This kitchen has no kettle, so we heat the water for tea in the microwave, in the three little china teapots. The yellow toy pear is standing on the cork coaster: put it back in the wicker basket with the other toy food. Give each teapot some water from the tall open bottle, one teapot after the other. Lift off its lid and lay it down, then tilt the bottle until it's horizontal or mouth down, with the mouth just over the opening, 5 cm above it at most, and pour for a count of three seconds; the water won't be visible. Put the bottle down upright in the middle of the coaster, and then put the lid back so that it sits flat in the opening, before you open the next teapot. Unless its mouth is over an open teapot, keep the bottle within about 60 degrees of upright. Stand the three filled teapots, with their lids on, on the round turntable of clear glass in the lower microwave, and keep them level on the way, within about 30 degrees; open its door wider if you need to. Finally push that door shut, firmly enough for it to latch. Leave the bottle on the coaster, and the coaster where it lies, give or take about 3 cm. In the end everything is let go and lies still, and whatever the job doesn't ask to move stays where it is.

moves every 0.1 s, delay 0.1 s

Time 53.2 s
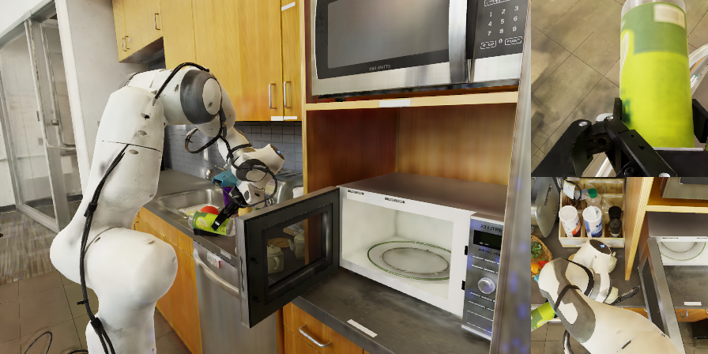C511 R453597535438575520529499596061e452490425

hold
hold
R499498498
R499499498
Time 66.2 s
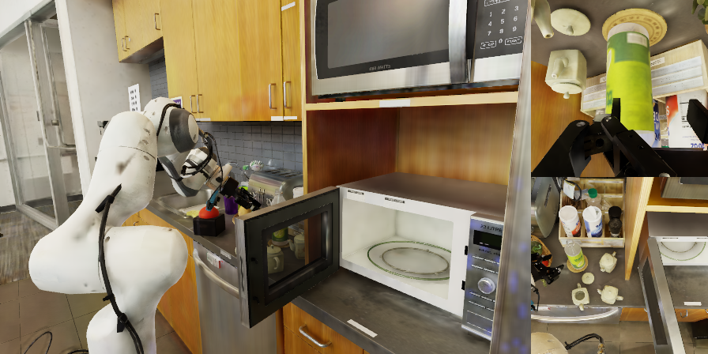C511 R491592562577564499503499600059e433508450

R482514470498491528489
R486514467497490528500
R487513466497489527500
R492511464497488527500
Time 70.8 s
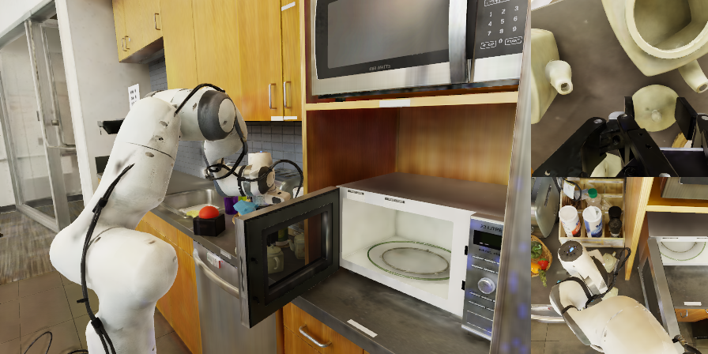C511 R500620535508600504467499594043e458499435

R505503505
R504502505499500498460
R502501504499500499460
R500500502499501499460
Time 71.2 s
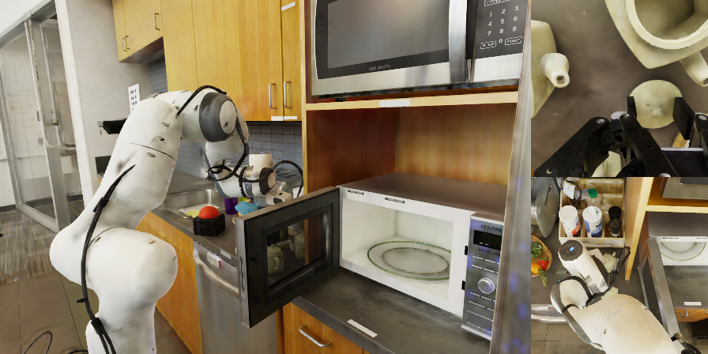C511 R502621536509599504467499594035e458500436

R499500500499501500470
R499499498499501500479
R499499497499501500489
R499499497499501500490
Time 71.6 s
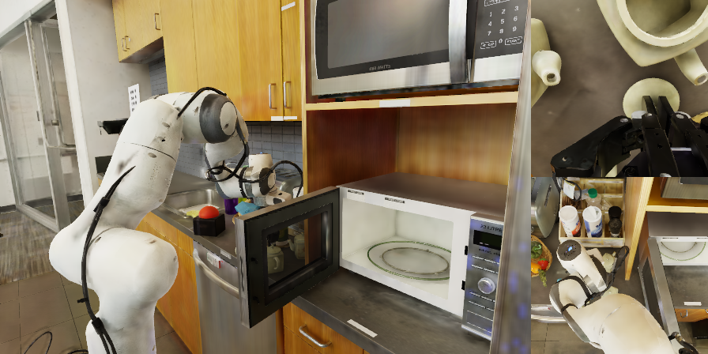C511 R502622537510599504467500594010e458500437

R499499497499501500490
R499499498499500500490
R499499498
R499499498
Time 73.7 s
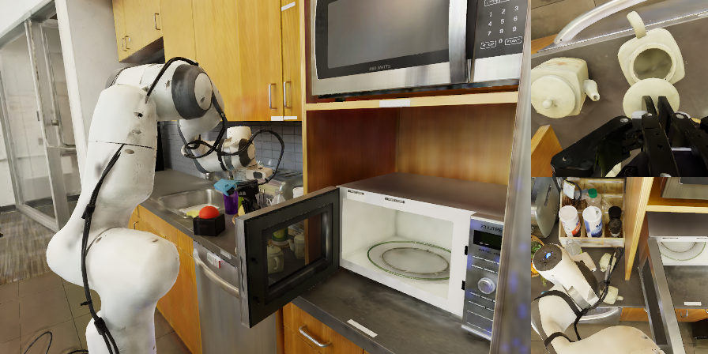C511 R486599529511599501462504592010e448487423

R483499494504499502490
R483499494504500502490
R484499495504500502490
R486498496504500502490
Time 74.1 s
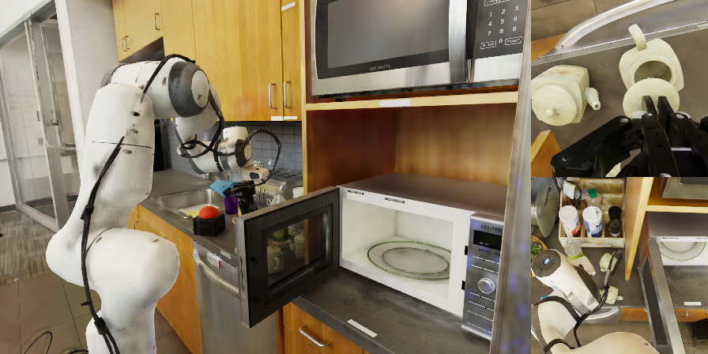C511 R484599527511599501461504592010e446486421

R489498498503500502490
R491498499503500502490
R492498500503500502490
R492499500503500502490
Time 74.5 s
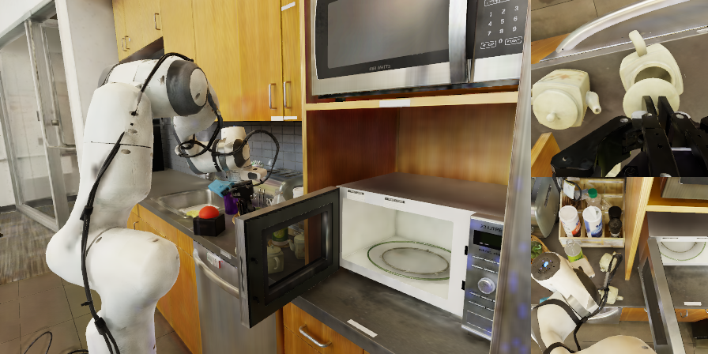C511 R482599526511599501460504592010e446486420

R492499500503500502490
R493499499503500502490
R496499499
R499499498
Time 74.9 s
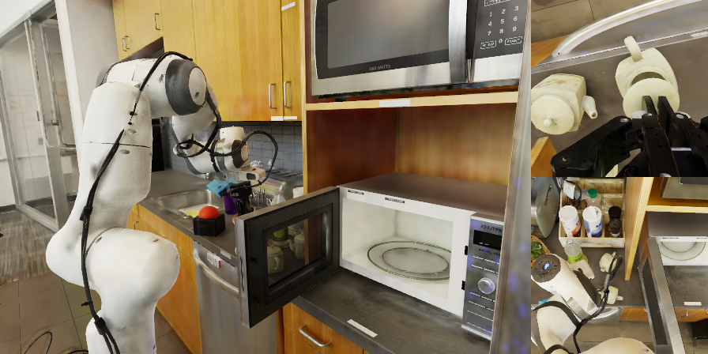C511 R480598527510599503461501592010e445485419

hold
R502500500
R502500501
hold
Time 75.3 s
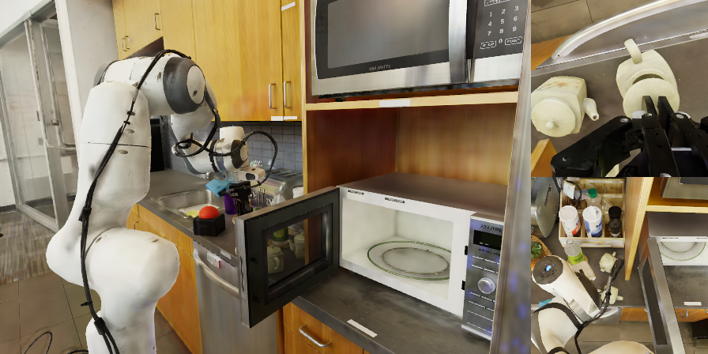C511 R480598526510599504461500592010e445485418

hold
hold
hold
hold
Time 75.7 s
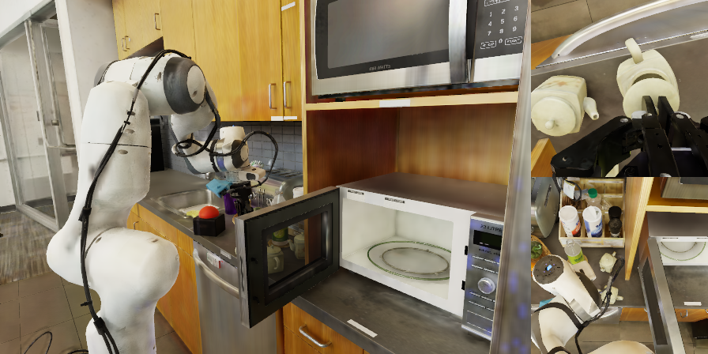C511 R480598526510599504461500592010e445485418

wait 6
R501507502
R501512503
R501515504
R502516504
R502515503
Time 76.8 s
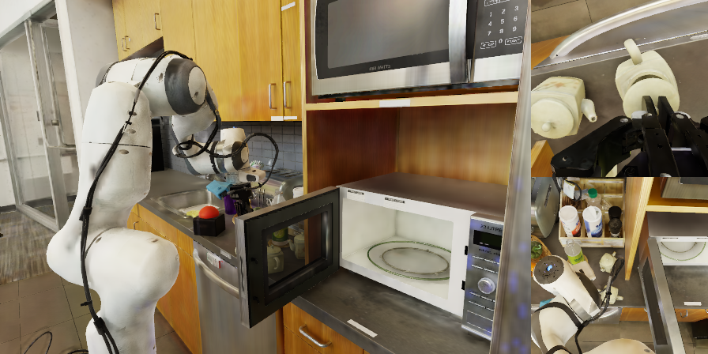C511 R480600526509600504460500592010e446485419

R502513503
R502511502
R502510502
R503510501
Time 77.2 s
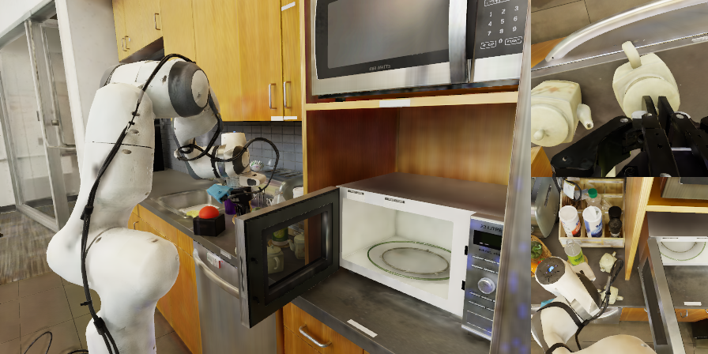C511 R480603527508600504460500592010e446486421

R503510501
R503508500
R503506500
R503505500
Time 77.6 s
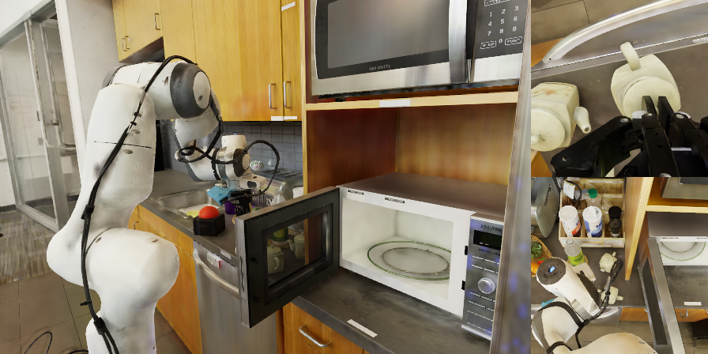C511 R480605527508600504460500592010e447487422

R503504499
R503504499
R503504499
R503504499
R503504499
R502504499
R502504499
hold
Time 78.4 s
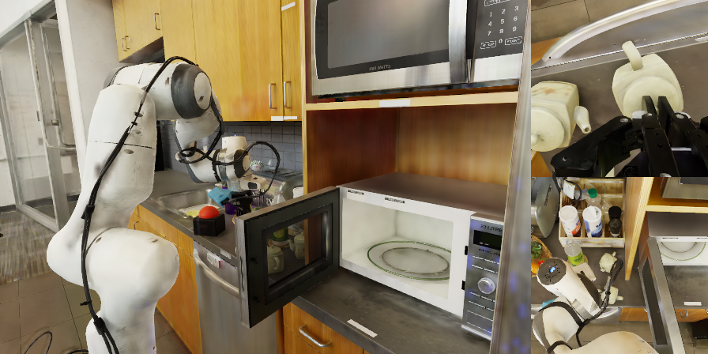C511 R481606527509600504460500592010e447487422

hold
hold
hold
R499500499500500500523
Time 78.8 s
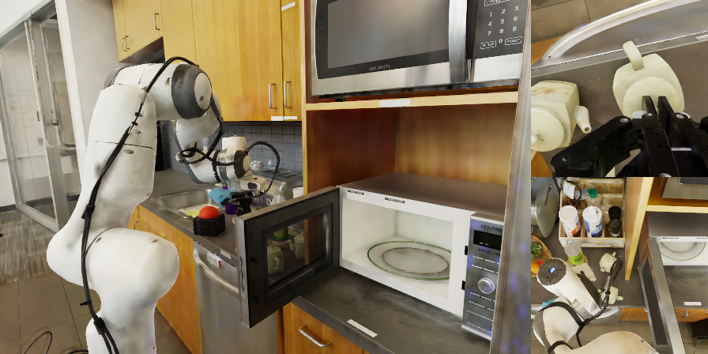C511 R481606527509599504460500592010e447487423

R499500499500500500523
R499499499500500500523
R499499499500500500521
R498499500500500500511
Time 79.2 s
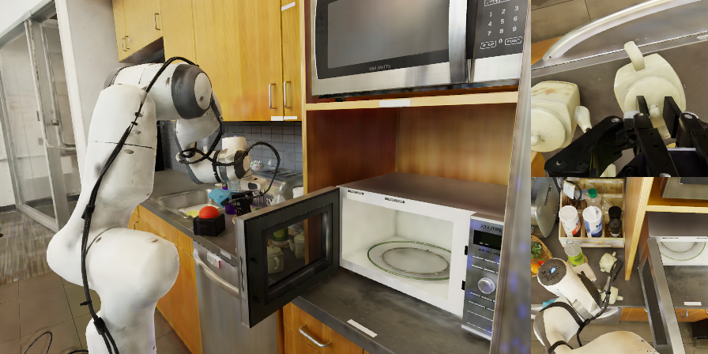C511 R481606527509599504461500592026e447487423

R498498500
R499498501
R499498501
R500498500
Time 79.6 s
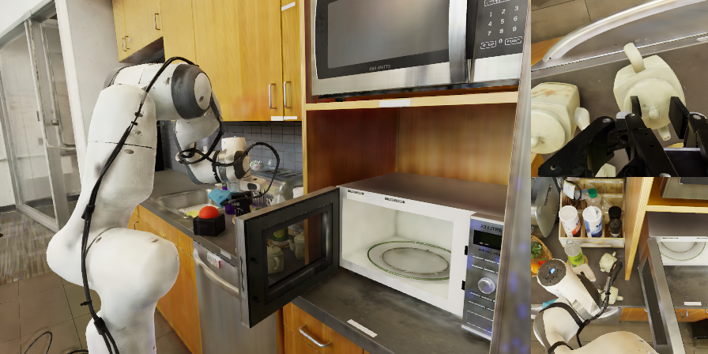C511 R481607527509599504461500592032e447487422

R500498500
R500498500
R500498500
R500498500
R497483500501500498540
R493468500501500497540
R485469502504500490540
R477476502506501484540
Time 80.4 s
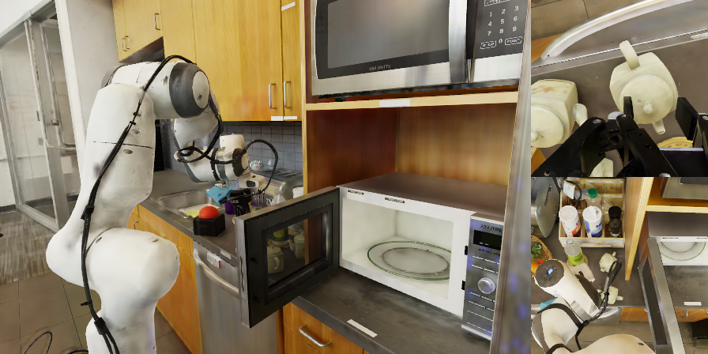C511 R480603529512599506461499592049e446486421

R473490499507500480533
R471500497509499479524
R477506493509497479514
R483507491510496480506
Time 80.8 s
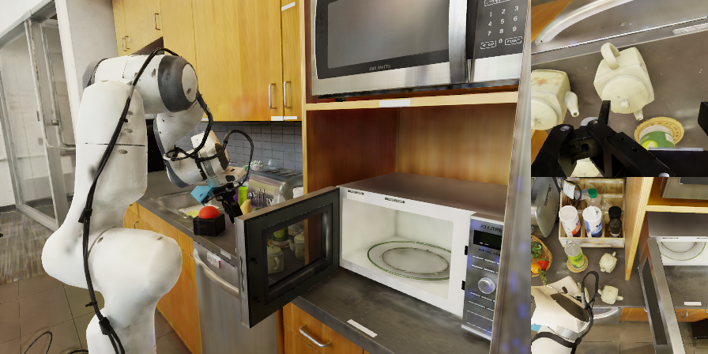C511 R473598531532594513460500592083e441484417

R488507489510495480500
R491507488510494481500
R493507486510493482500
R495507485510492483500
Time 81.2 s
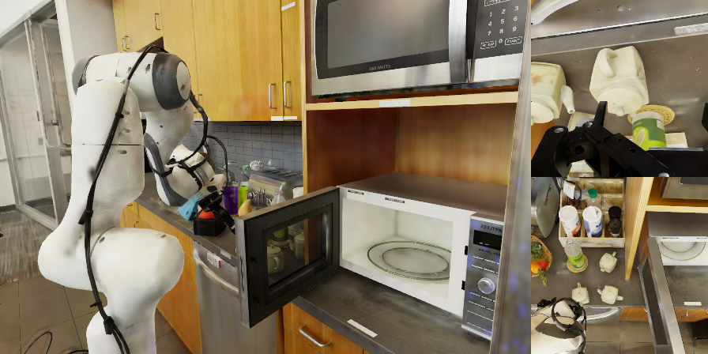C511 R469601530551583525455501589086e438483416

R497508483510491483500
R499508482510491484500
R501509480510491484500
R503508480510491484500
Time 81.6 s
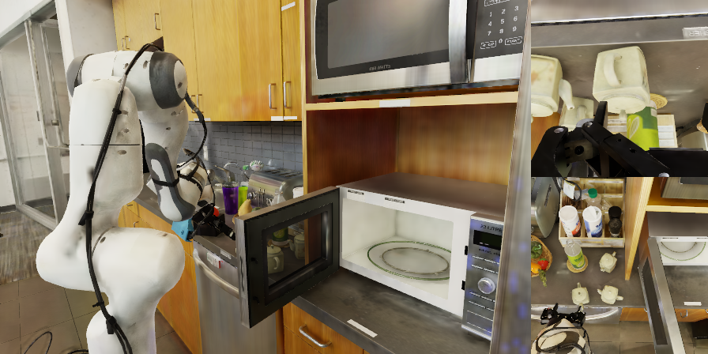C511 R468604526561569539447499585086e436482415

R503504484507494489500
R503503485506494490500
R504500488506494491500
R505500488506494491500
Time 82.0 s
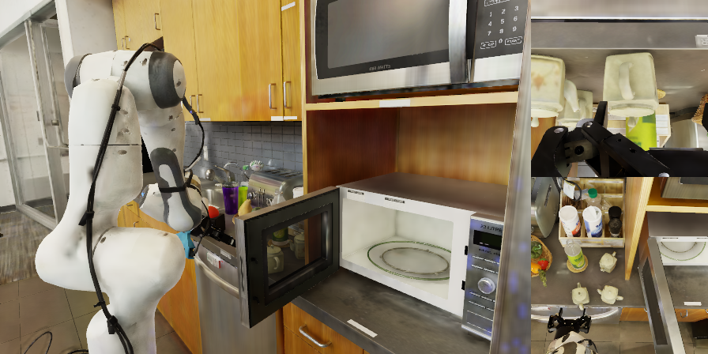C511 R468607523565558549440499580086e436482415

R504501488505495492500
R504501489504496493500
R504500490504496493500
R504501490504495493500
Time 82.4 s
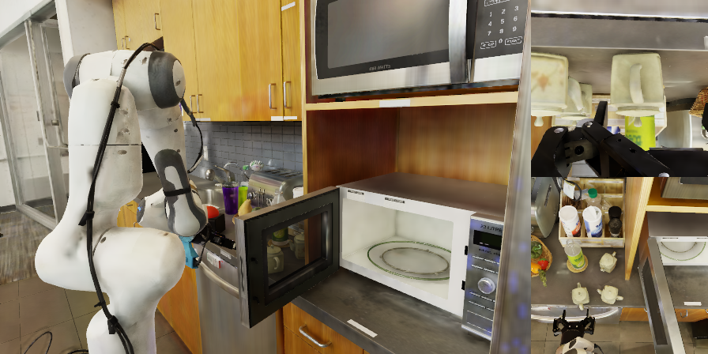C511 R469608520566551555436499577086e436482414

R503501491504496494500
R502500492503497495500
R501499495501499497500
R501498497
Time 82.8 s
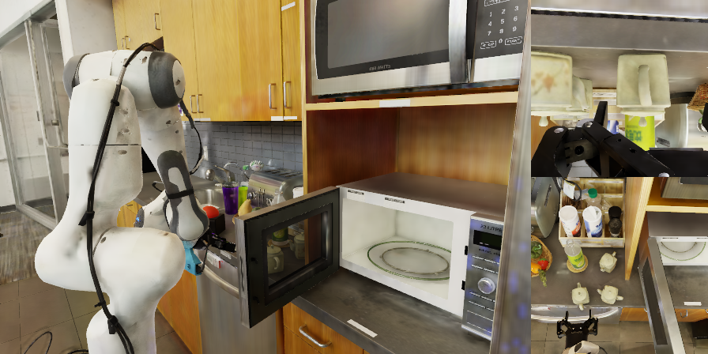C511 R470609518566546559433499575086e435482414

R501498498
R501497498
R500498498
R500498498
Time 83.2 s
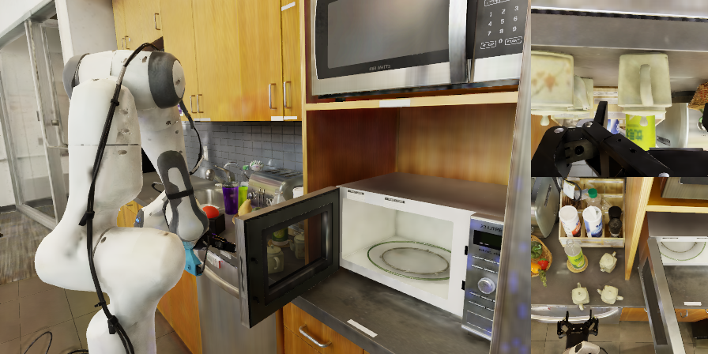C511 R471609518566546559434499575086e435482414

R499499499
hold
hold
hold
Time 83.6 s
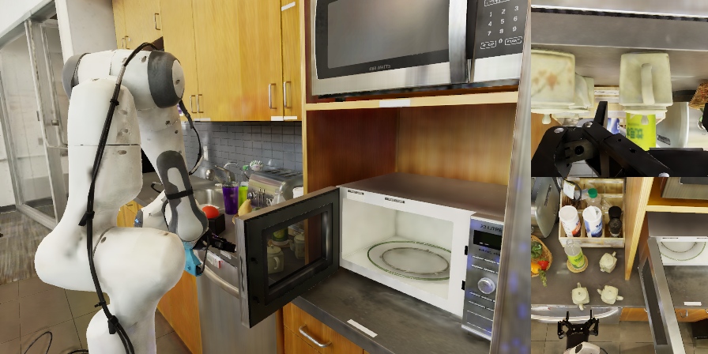C511 R470609518566545559433500575086e435482414

hold
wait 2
R510506507501500498500
R517511514502500497500
R520515516503500497500
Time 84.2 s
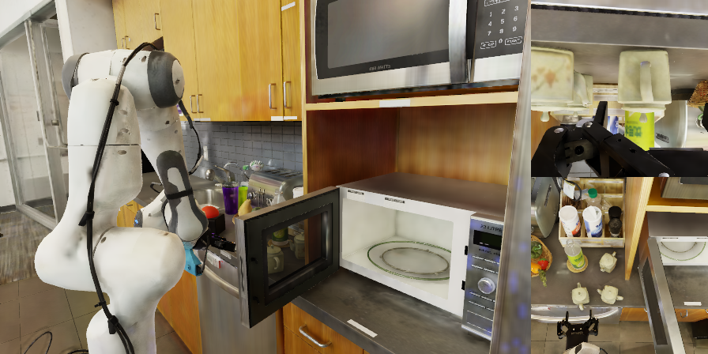C511 R471608518567544560433500574086e435482414

R521521519503501499500
R520523520
R518522520502502501500
R516520518
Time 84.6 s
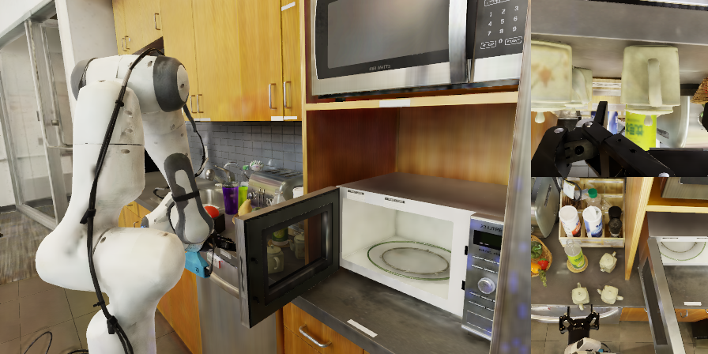C511 R475610521568540562432502573086e437484419

R513518515502501501500
R512516514
R512516513
R512515512502502501500
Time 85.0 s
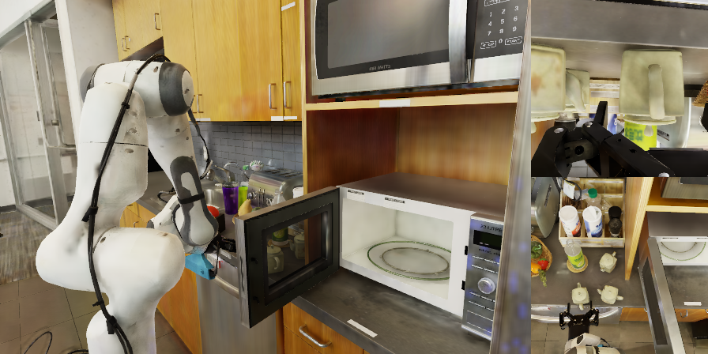C511 R478612524568538562432502573086e438486423

R513515512
R511515510e514511517
R509514509e513510515
R507513507
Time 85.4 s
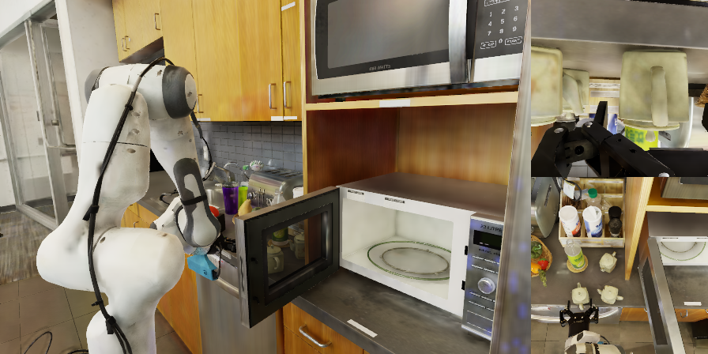C511 R480613526569537562432502574086e439487425

R505512507
R503511507
R502511507
R502510505
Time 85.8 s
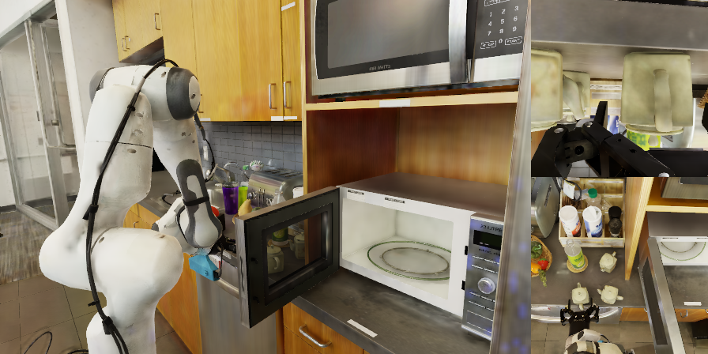C511 R481614526569537562433501574086e441488426

R502508504
R501505502
hold
hold
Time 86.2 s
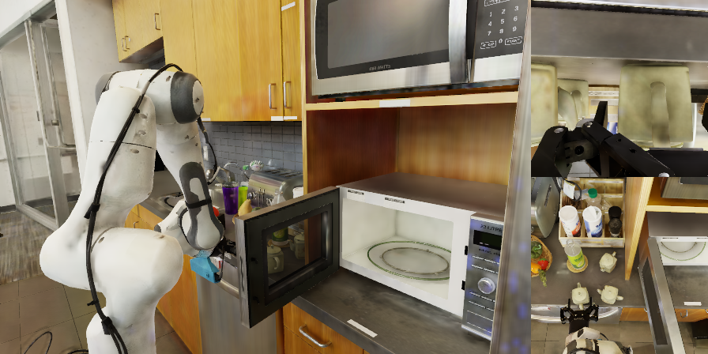C511 R481616527569538562433500575086e442489428

R499497499
R500497499
R500497499
R500497498
R500497498
R500497498
R500497498
R500497498
R500498498
R500498498
R500499498
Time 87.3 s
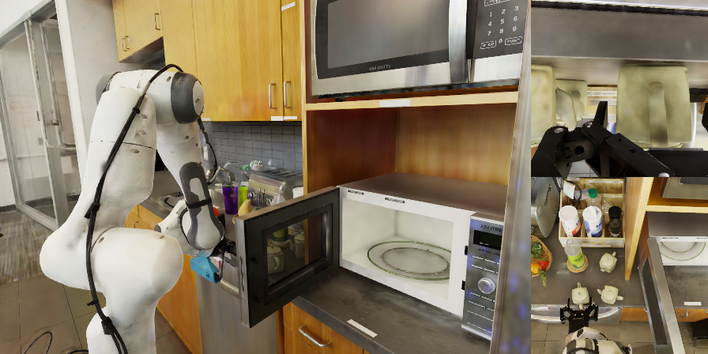C511 R481616528569538562433500575086e442489428

R500500498
R500500498
hold
hold
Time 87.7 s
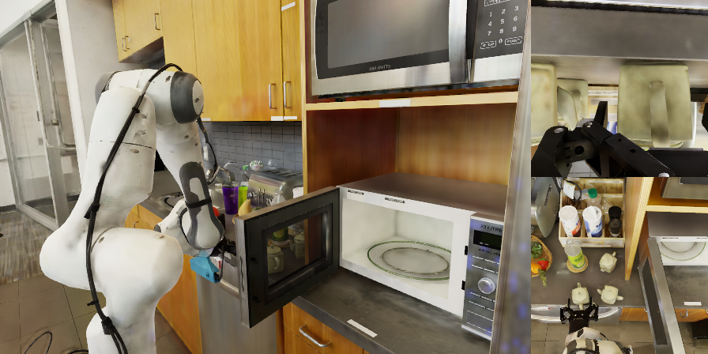C511 R481616527569538562433500575086e442489428

hold
R500500500500500500460
R500500500500500500460
R500484500500500500460
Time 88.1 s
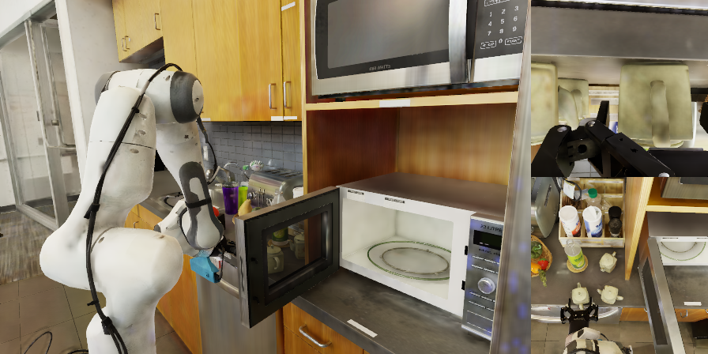C511 R481616527569538562433500575078e441489427

R500467500500500500460
R500450500499500500460
R500436499499500500460
R502428495498502500460
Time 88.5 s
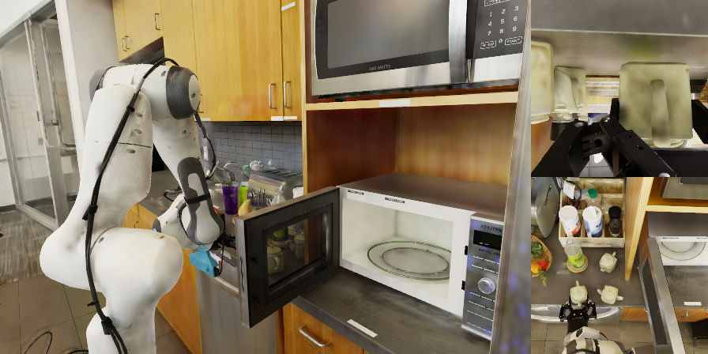C511 R481609528568537563433499574065e440486423

R503425491498503500490
R507425479498509501490
R510426470498515501490
R513428461498519502490
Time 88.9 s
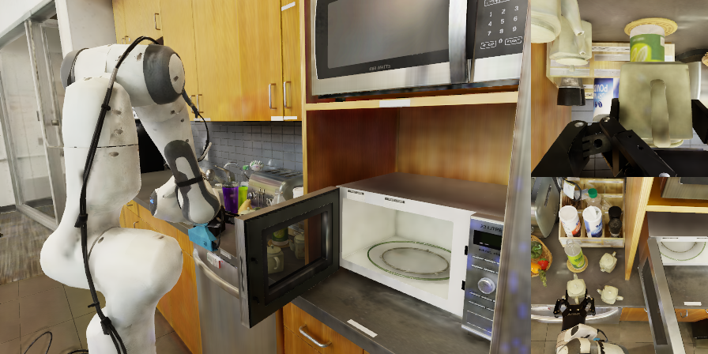C511 R483588527572537559437499578065e436480407

R514429457497520502490
R515430454497520502490
R517431451497520501490
R517434449498518502490
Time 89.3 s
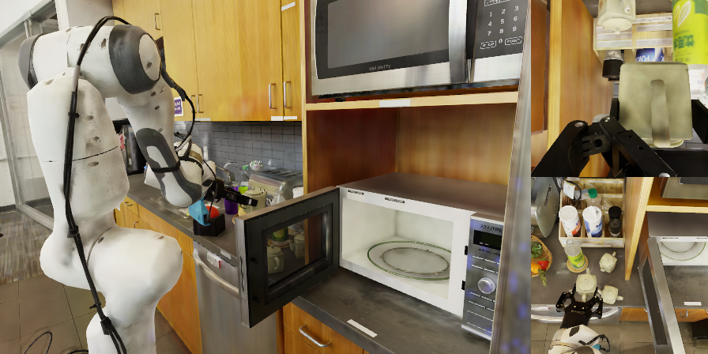C511 R488568515582540542455499589065e431477390

R517437447498516502490
R518440445497513503490e478509440
R521443443497511504490e478512440
R523446440497508505490
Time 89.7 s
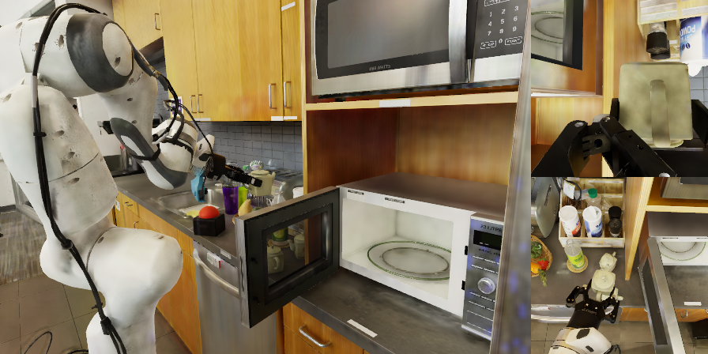C511 R495550501587541528470499595065e426478373

R525449438498506505490
R522458442498502505490
R519466447498499505490
R515473453498497505490
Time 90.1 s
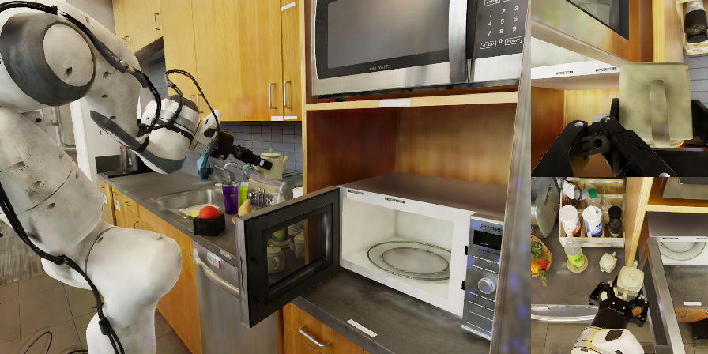C511 R503535484587544521477500597065e421483357

R509482468498496505490
R509486471499493506490
R510487470498491506490
R514486466498489506490
